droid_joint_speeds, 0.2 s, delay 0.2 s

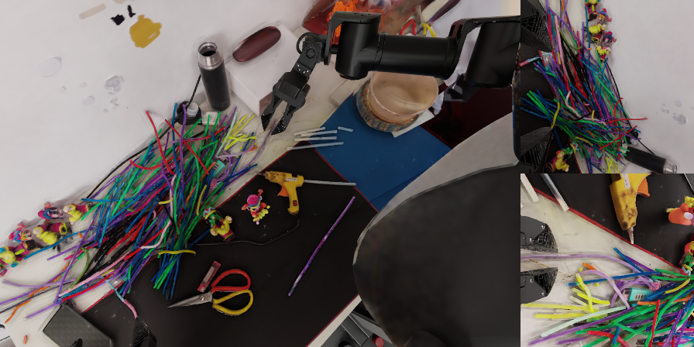R joints -29 -35 46 -87 15 4 67, 417 -78 20, -2 55 -83, 94 30 18, 19. L joints 33 9 60 -140 0 45 -78, 264 446 223, 73 -31 -61, -39 -92 -1, 92. Camera 159 195 754, 23 -21 -95, -68 -73 0

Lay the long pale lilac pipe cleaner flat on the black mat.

[-0.04, 0.03, 0.03, 0.12, 0.01, -0.11, -0.01, 0.86, 0.00, 0.00, 0.00, 0.00, 0.00, 0.00, 0.00, 0.00]
